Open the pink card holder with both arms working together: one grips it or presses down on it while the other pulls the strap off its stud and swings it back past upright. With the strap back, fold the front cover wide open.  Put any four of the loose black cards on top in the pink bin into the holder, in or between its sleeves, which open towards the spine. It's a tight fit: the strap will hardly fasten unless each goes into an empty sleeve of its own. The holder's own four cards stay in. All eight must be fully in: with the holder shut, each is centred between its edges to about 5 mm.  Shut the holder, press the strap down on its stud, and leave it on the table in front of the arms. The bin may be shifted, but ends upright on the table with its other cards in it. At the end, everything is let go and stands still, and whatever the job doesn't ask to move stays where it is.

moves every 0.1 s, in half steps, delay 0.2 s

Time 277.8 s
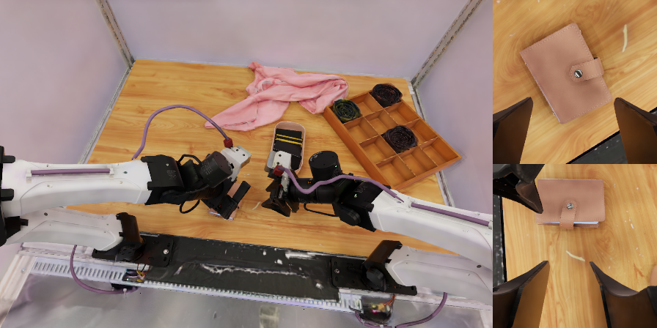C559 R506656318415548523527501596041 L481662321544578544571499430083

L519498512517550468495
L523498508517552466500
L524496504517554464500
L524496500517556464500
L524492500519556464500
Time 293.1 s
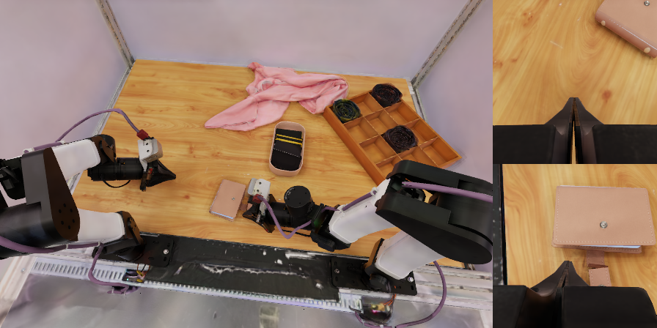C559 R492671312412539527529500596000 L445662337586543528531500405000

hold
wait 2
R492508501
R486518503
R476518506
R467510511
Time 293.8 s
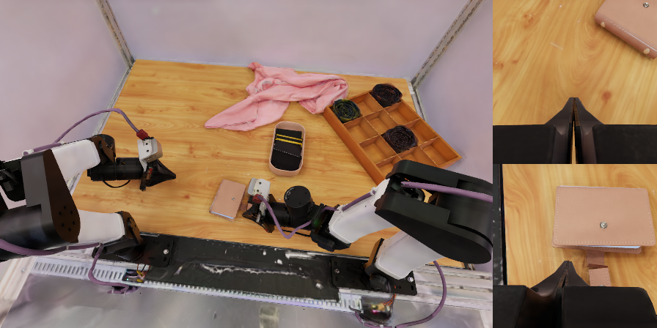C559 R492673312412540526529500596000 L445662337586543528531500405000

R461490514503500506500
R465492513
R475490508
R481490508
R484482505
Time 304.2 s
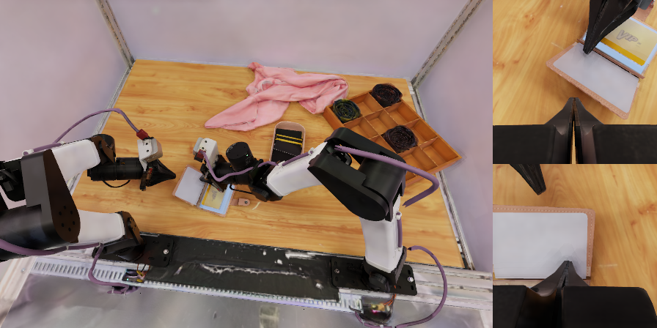C559 R460671340412541526528499596000 L445662337586543528531501405000

R473502509
R473502509500504504500
R472500507500504504500
R476500506500504504500
R480498504
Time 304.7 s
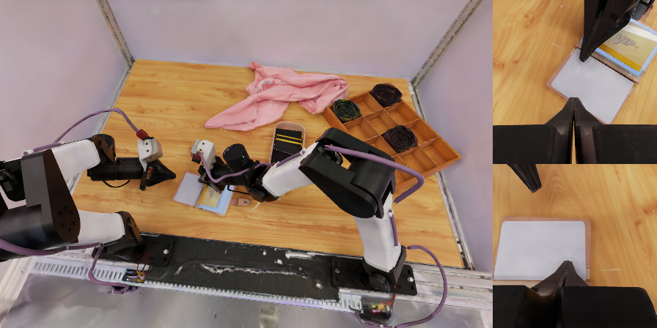C559 R458674340412541526528499596000 L445662337586543528531501405000

R482498504
R484496503
R484496501
R486496501
R486496501
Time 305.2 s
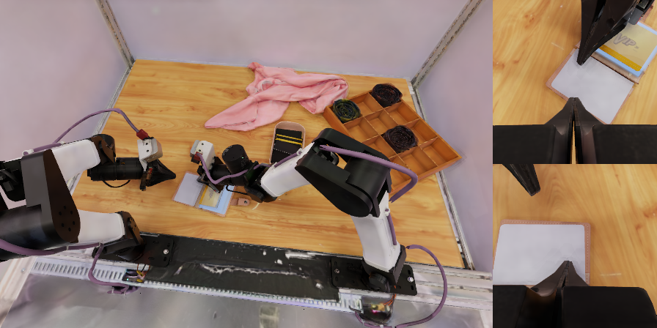C559 R458674341412540526528499596000 L445662337586543528531501405000

R486496501
R490494503
R496496502
hold
R504504498
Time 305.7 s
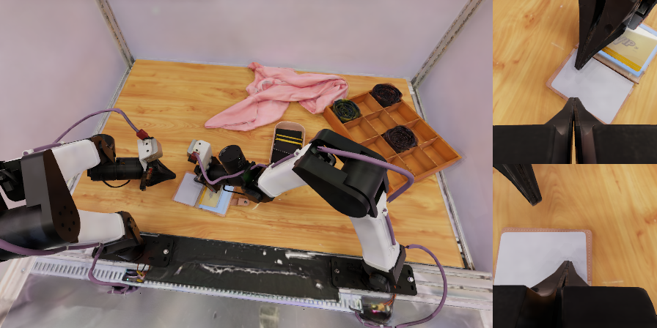C559 R455673341412538528530499595000 L445662337586543528531501405000

R504502498
hold
hold
hold
hold
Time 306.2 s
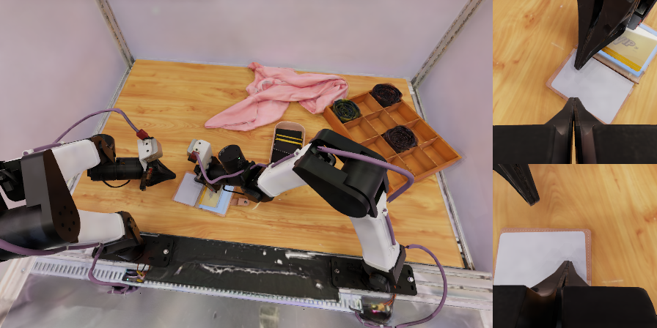C559 R456674341413540528530500595000 L445662337586543528531501405000

hold
R491470487497498492500
R484440475495496484500
R507430463494494480520
R536424455496494482520
R557446463499496484518
R581482465496500480508
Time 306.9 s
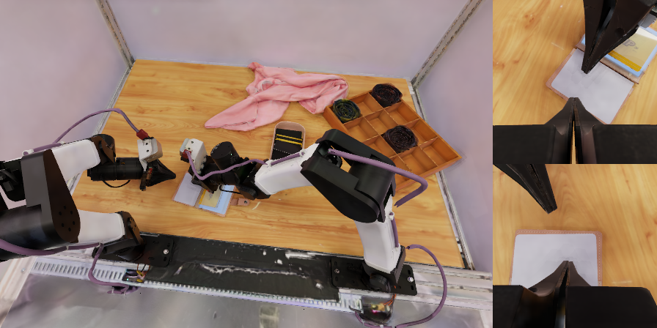C559 R455667336415546524528501596019 L445662337586543528531501405000

R595516461496502474507
R583526468496502476505
R583516468498502480508
R582502472501504484507
R572502475503504488505
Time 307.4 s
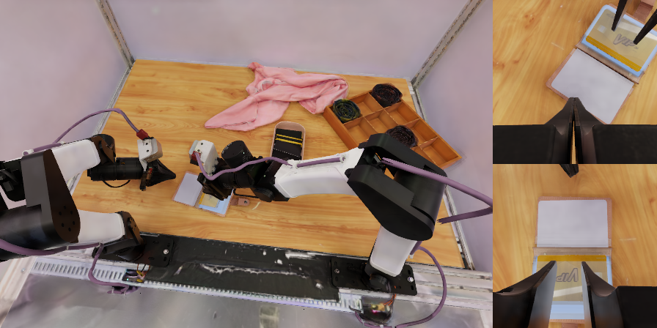C559 R467664329420555523529503596028 L445662337586543528531501405000

R574500475503504486507
R568502478503502488507
R574508477501502486506
R557508483501502488500
R547514490501500490500
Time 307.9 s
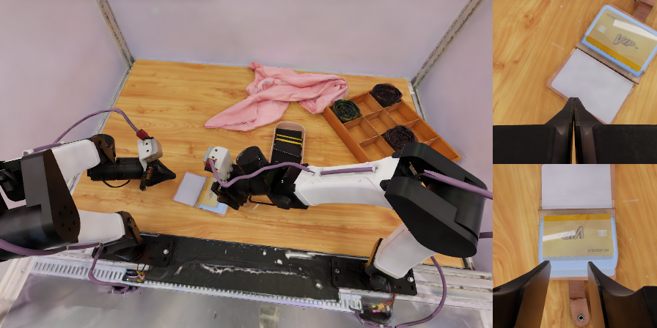C559 R479664323424560523531502595039 L445662337586543528531501405000

R544520494501500490500
R545526492501500490500
R543522492501500492500
R536514495503498494500
R532510497504498496500
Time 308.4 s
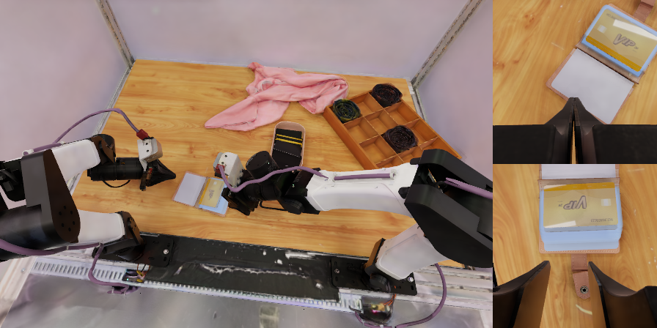C559 R485666321427564523532502595040 L445662337586543528531501405000

R530510497504498496500
R530512495
R528512495
R522508498
R516504501
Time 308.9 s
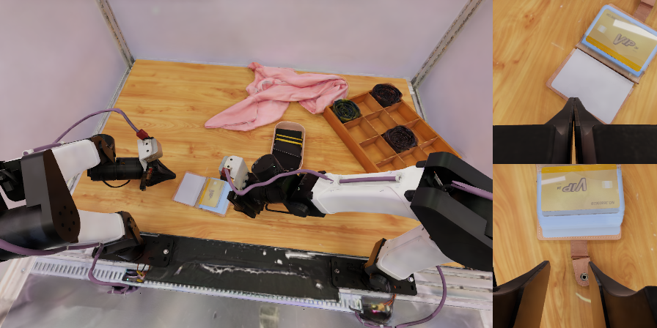C559 R489668320428566523532502595040 L445662337586543528531501405000

R510500503
R510498503
R510498503
R508498501
R506498501
hold
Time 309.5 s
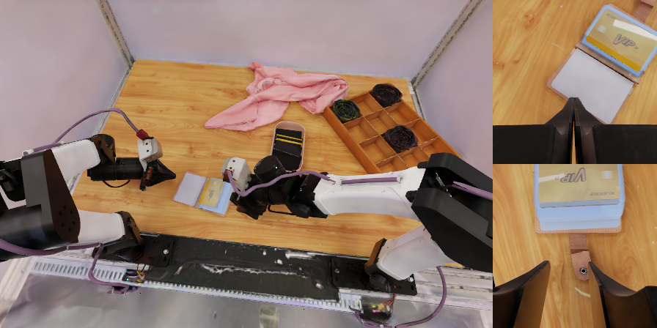C559 R490669320429566523532501595040 L445662337586543528531501405000

hold
hold
R496496498
R496496498
hold
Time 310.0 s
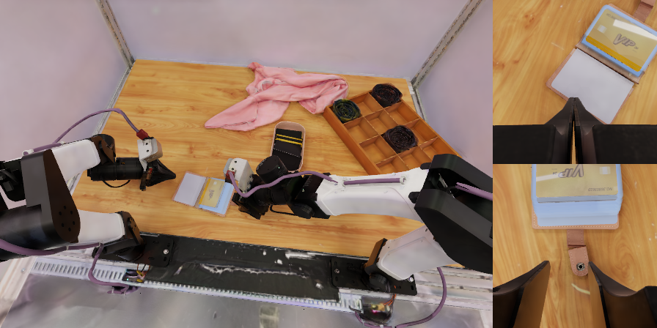C559 R491669320429566524531500595040 L445662337586543528531501405000

hold
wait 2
R503518510500484498500
R506536520500468498500
R506548520500472498500
R501554510500478498500
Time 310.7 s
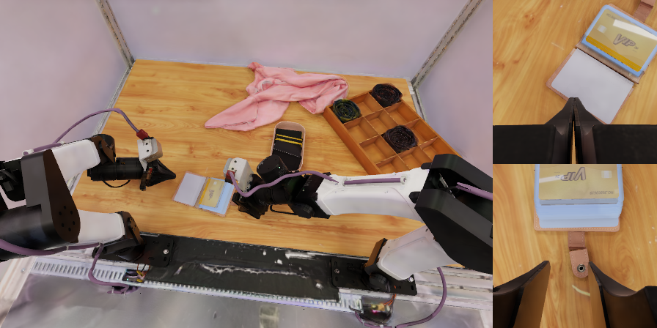C559 R491669321427565521527500596040 L445662337586543528531501405000

R488530499502484502482
R486512495502488504482
R491510495500492502481
R497514494498496498493
R499516494498498496495
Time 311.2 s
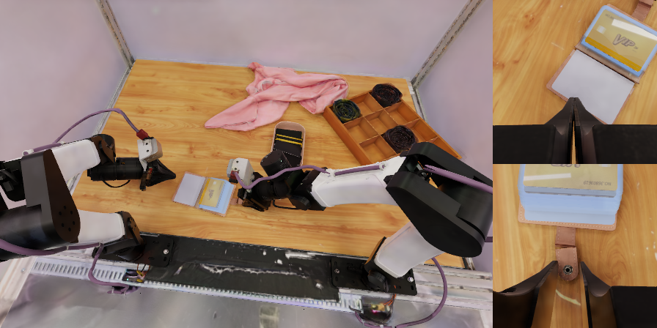C559 R492674324425565515520500598021 L445662337586543528531501405000

R500516496
R500516496
R499514494
R501512494498498496490
R501508494
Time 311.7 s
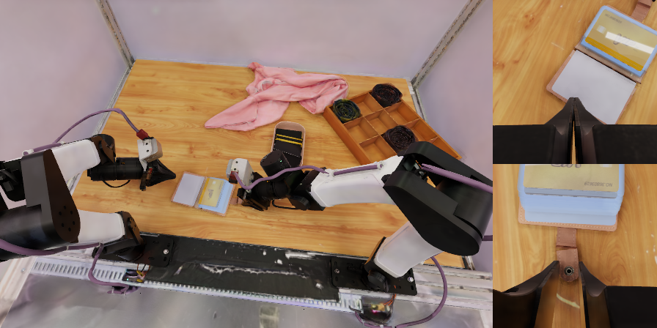C559 R492675324425565515519499598020 L445662337586543528531501405000

R501506494
R501506494
R501506494
R519502492
R535498489
R551498487
R564496480
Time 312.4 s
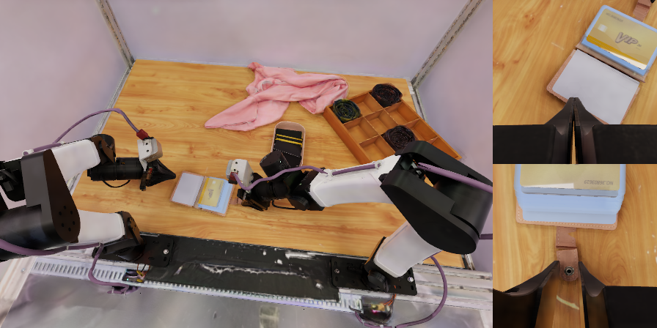C559 R492675324425565515518498598020 L445662337586543528531501405000

R555496487494502497490
R551496489
R543496490
R545496490
R537494491
